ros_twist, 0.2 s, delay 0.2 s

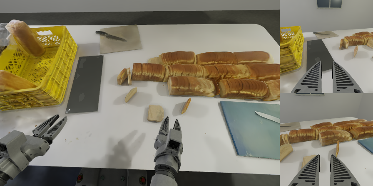R 412 -378 156, 83 -26 -50, -30 -95 -1, 34. L 404 135 183, 88 -18 -44, -21 -98 -1, 34. Camera 226 -250 721, 51 4 -86, 3 -100 -3

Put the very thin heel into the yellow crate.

right_twist: {linear: {x: 0.071, y: -0.107, z: -0.070}, angular: {x: 0.03, y: 0.13, z: -0.25}}
right_gripper: {position: 0.035}
left_twist: {linear: {x: 0.072, y: -0.124, z: -0.040}, angular: {x: 0.01, y: 0.09, z: -0.24}}
left_gripper: {position: 0.036}
